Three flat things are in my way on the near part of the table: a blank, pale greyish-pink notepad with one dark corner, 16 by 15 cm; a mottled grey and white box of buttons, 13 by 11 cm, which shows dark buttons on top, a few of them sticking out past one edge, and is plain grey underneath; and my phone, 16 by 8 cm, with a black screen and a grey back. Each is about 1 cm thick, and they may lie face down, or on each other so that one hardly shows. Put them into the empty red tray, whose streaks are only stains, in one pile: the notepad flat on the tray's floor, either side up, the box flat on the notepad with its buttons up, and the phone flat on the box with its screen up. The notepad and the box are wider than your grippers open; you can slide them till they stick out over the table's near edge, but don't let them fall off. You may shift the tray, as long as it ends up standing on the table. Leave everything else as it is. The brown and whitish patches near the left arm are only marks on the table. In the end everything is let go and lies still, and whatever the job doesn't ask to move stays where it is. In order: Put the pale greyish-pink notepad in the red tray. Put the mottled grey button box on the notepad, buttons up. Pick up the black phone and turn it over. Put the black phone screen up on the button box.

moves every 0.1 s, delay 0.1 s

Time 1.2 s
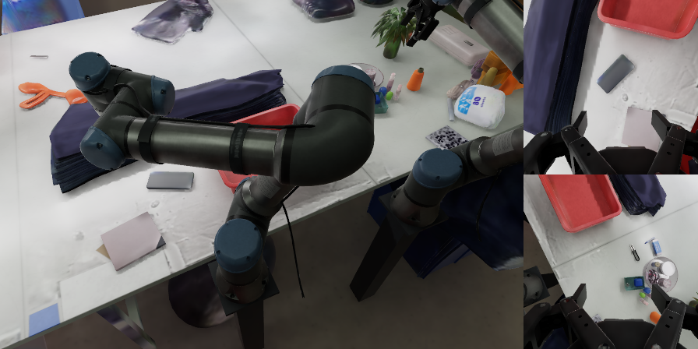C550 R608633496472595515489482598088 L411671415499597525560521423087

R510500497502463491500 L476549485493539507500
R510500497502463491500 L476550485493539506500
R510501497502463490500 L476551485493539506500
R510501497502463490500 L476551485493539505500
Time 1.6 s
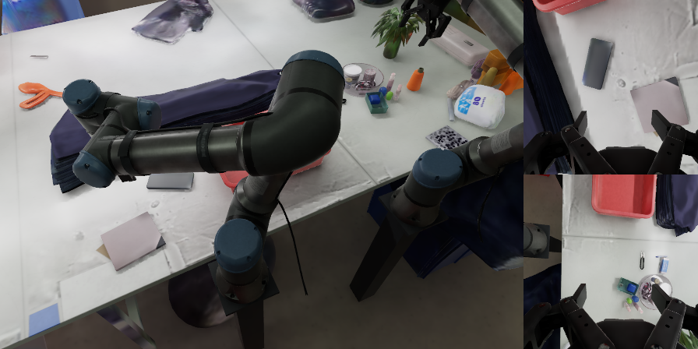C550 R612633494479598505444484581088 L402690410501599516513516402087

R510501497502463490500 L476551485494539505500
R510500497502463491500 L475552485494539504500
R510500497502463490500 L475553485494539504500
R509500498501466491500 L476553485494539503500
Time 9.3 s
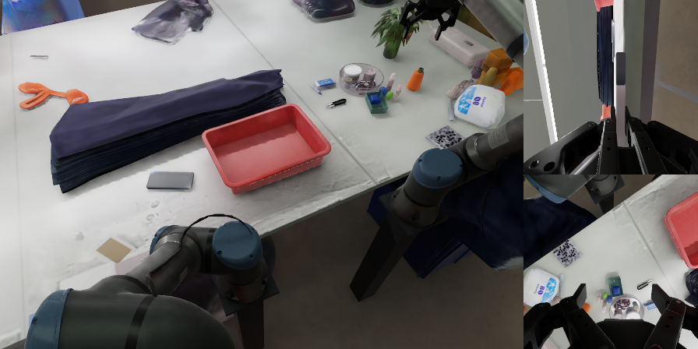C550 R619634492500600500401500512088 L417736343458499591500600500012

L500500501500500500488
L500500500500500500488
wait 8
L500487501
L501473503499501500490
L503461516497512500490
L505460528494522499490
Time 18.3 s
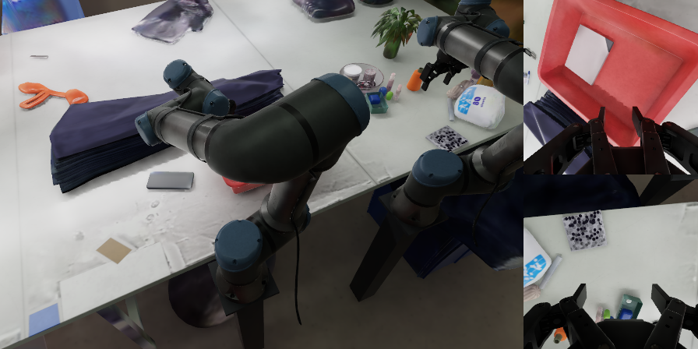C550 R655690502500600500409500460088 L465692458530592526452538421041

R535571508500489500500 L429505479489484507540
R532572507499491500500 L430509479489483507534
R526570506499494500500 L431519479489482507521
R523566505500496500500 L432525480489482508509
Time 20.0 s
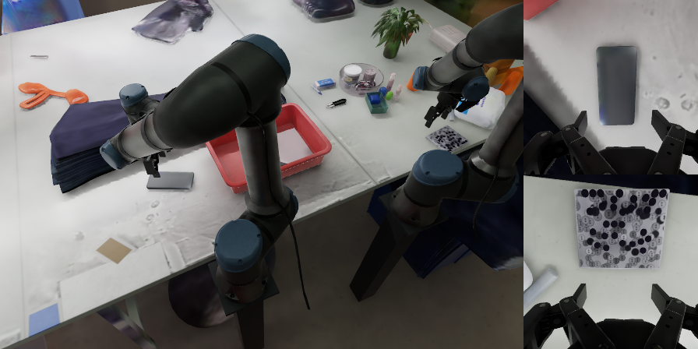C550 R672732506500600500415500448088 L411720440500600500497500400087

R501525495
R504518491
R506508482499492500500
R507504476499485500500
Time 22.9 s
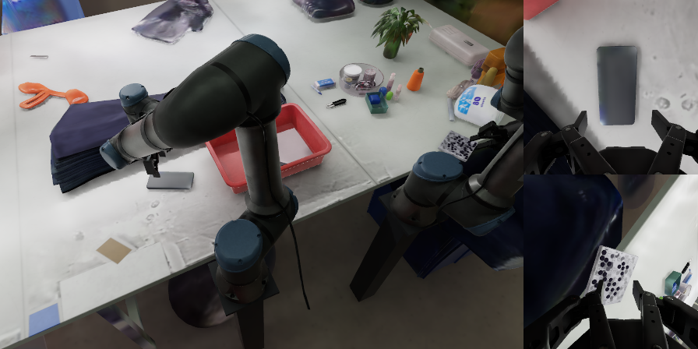C550 R696723469446574541432433530043 L411720441500600500497500400087

R517506486498518518500
R512504490498513513500
R506502496499505506500
R503501498500502502500
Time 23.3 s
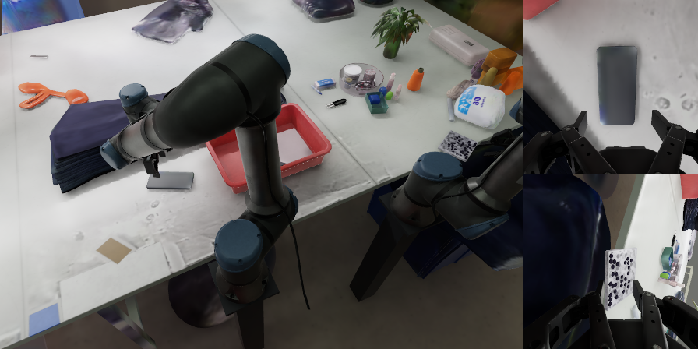C550 R701725465442564550452423543043 L411720441500600500497500400087

hold
hold
hold
hold
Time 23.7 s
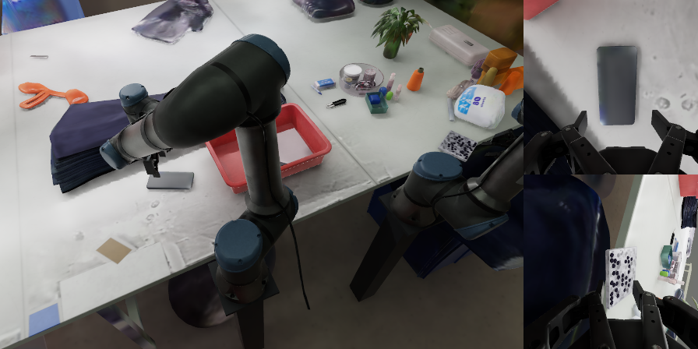C550 R702725465442564550451423542043 L411720441500600500497500400087

R500504500504500506500
R500508500509500511500
R502514500516500519500
R502518499521500523500
R503520499524500527500
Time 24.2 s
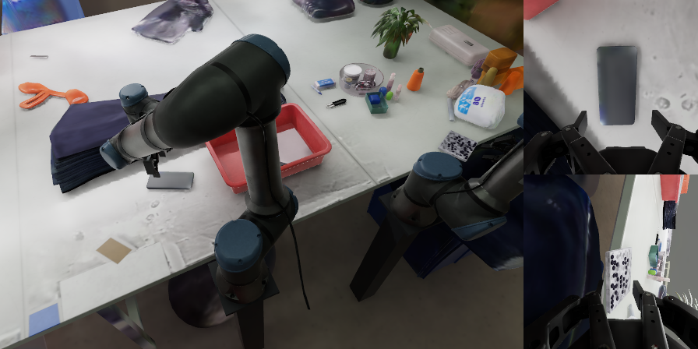C550 R701729465431541559469409527043 L411720441500600500497500400087

R503520499524501527500
R496516505519501521500
R488513511514501516500
R480506517507500508500
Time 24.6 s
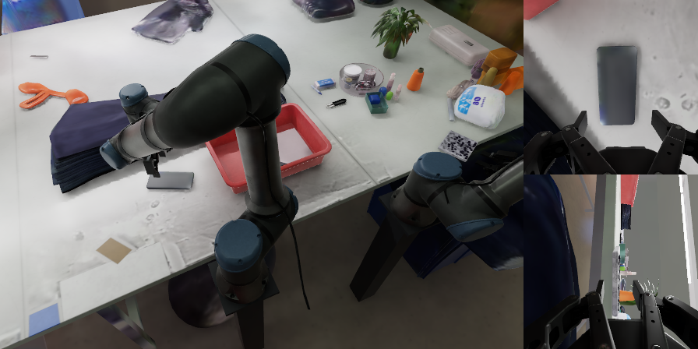C550 R700735466425504566497400503043 L411720441500600500497500400087

R478503520503499504500
R480500518
R484499515
R492499508500500499460
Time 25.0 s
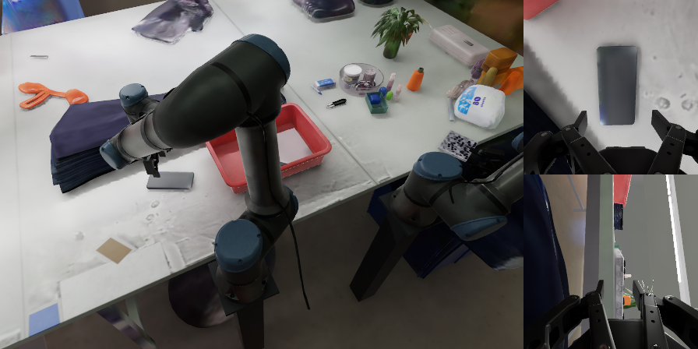C550 R693736472424500565501400500043 L411720441500600500497500400087

R497499504500500499460
R500499500500500500460
R500499500500500500473
R500499500500500500489
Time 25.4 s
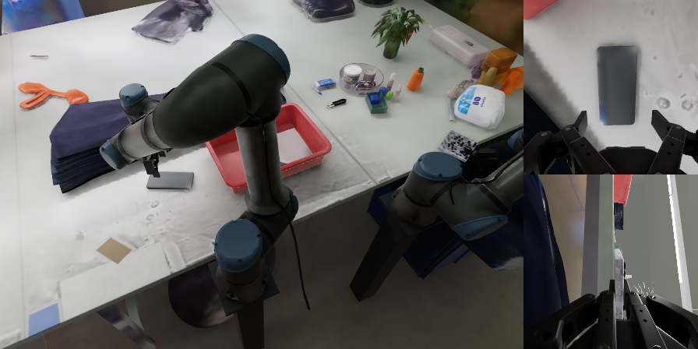C550 R692736473424500565501400500012 L411720441500600500497500400087

R501500501500500499489
R500499500500500500489
hold
hold
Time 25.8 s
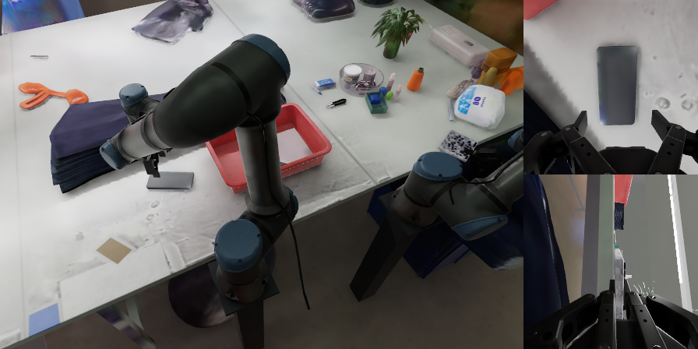C550 R692735473424500566500400501012 L411720441500600500497500400087

hold
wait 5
R499487500
R498474500500500498490
R487461500496495489490
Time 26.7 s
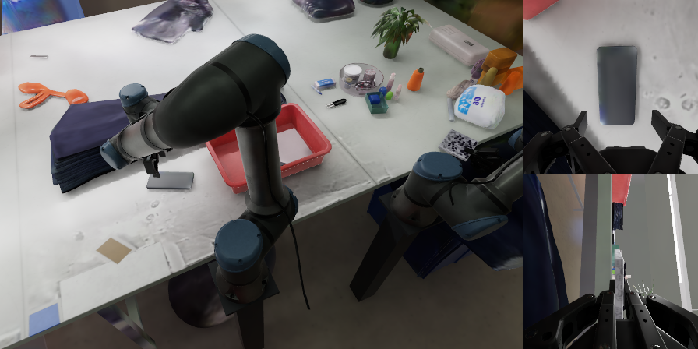C550 R692731473424501566499400500012 L411720441500600500497500400087

R478458501491491481490
R467454501487487472490
R465452501486486469490
R462450500485485467490
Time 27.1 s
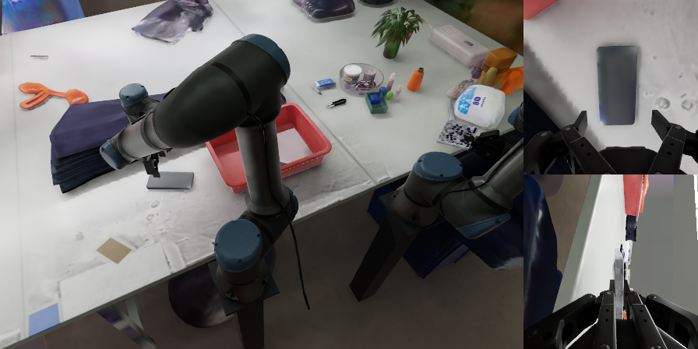C550 R682715473421533552468406511012 L411720441500600500497500400087

R463450500485485468490
R461450500485485468490
R461450501486486468490
R455450502486489469490
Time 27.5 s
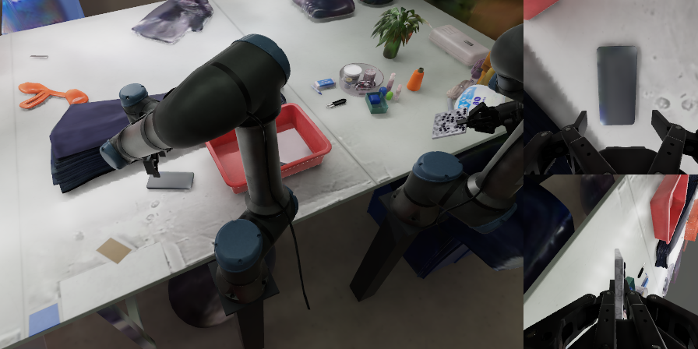C550 R668696474436571527430430517012 L411720441500600500497500400087

R450451503486492470490
R443455504486497474490
R441458505488500477490
R437463507490506482490
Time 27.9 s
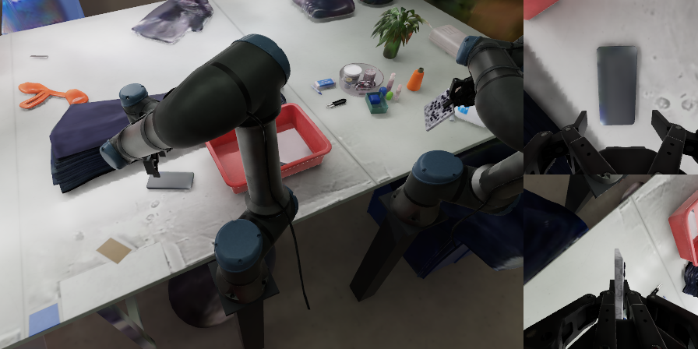C550 R648680475463593510410462522012 L411720441500600500497500400087

R434466508492509485490
R431472509494513488490
R430475509495515490490
R429478509496517491490
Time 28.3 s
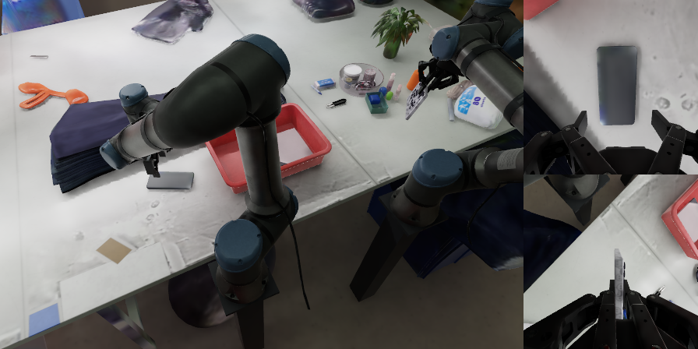C550 R623668478481598505409481537012 L411720441500600500497500400087

R429479508497518492490
R428482507498520493490
R427485507499523494490
R426491505502527495490
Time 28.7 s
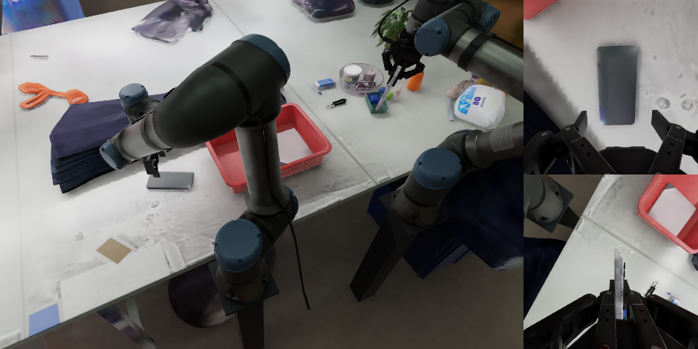C550 R597661481491599505420490560012 L411720441500600500497500400087

R425494504504529496490
R426500501507532498490
R426503501508534499490
R430510498511536500490
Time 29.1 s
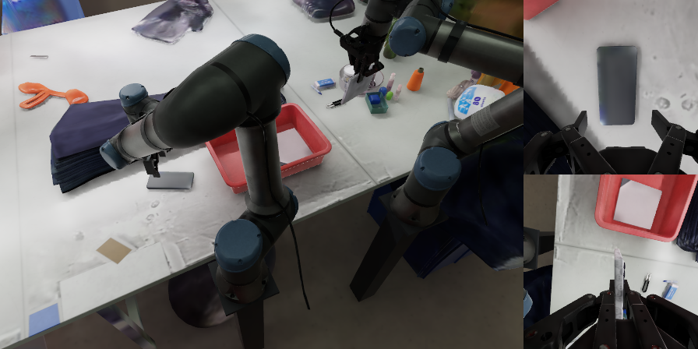C550 R569661482499599515449487585012 L411720441500600500497500400087

R433513498512536501490
R439517495514536501490
R442518495515536502490
R447521495516536501490
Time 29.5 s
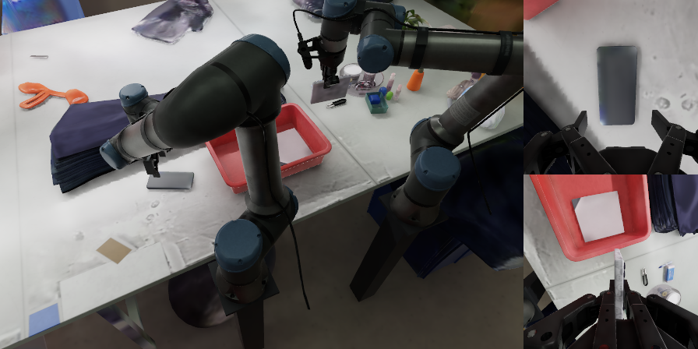C550 R546666481508595530493471595012 L411720441500600500497500400087

R450523496516536501490
R456528498516535499490
R461533499516535497490
R471541502516535494490
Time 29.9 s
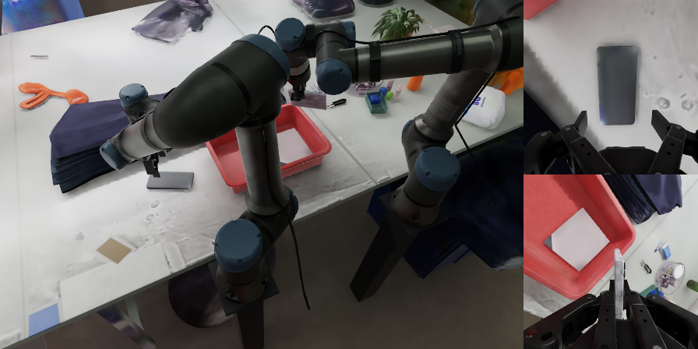C550 R529676480526587542533452581012 L411720441500600500497500400087

R477545503516535493490
R487551506516533490490
R491554508515532489490
R499551509513528488490
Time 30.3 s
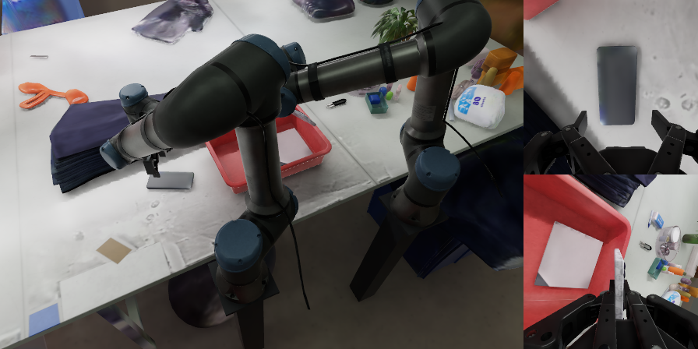C550 R523694482553574541555433549012 L411720441500600500497500400087

R502545508511524490490
R504532505507516492490
R503524504505511494490
R502511502502505497490
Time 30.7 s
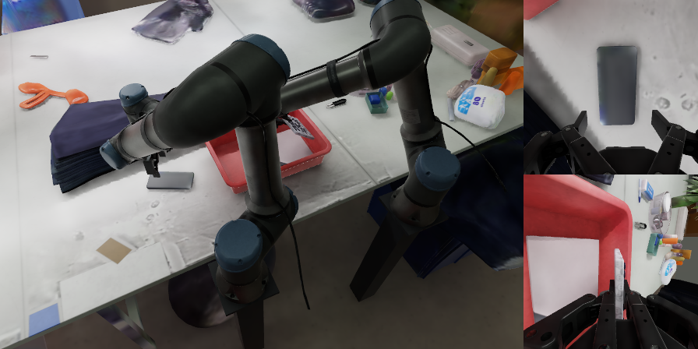C550 R524707484570563534557423528012 L411720441500600500497500400087

R501505501
hold
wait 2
R494514499
R488528497
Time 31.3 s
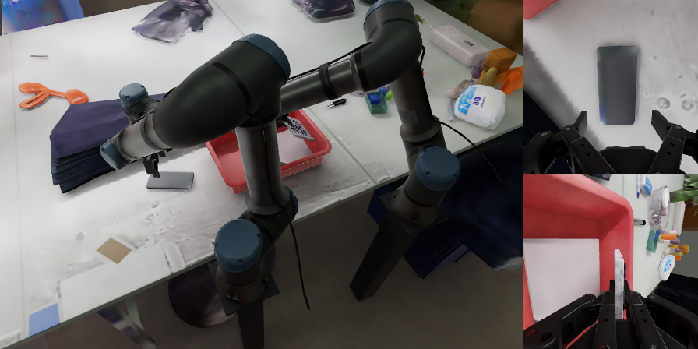C550 R523709484571562533557422526012 L411720441500600500497500400087

R489534497
R494528498
R499515500500500500529
R500507500500500500529
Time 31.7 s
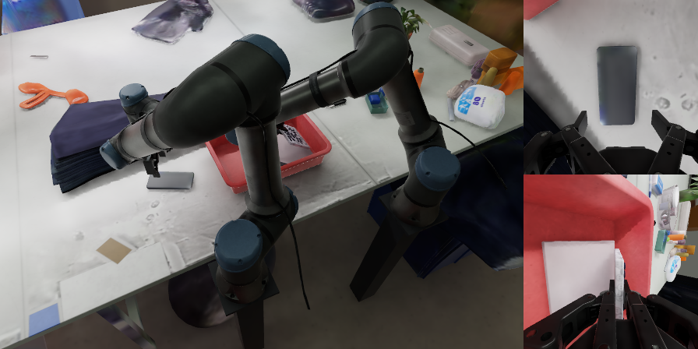C550 R520719484571563533557422526012 L411720441500600500497500400087

R501501499500500500529
R501501499500500500520
R500501500500500500507
hold
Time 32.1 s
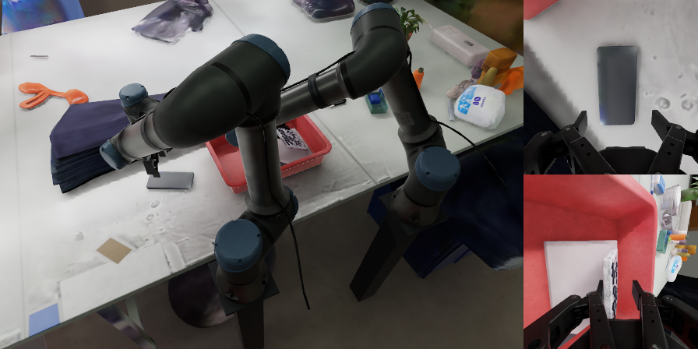C550 R520719483571563533557422526041 L411720441500600500497500400087

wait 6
R498507499498500503500
R496514497497500507500
R494519496496500508500
R493517496496500508500
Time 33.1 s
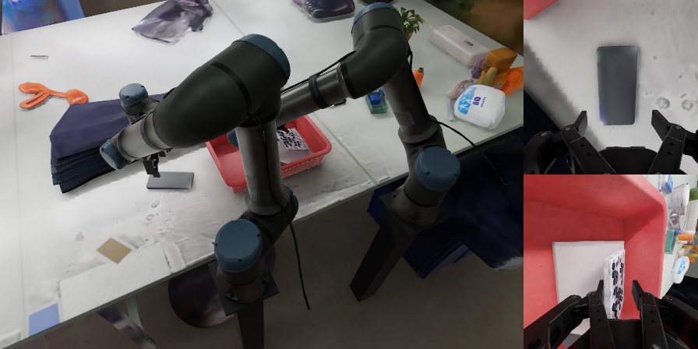C550 R519724483566568531562427528041 L411720441500600500497500400087

R488511494497500505500
R484507491498500503500
R480501490
R482501491
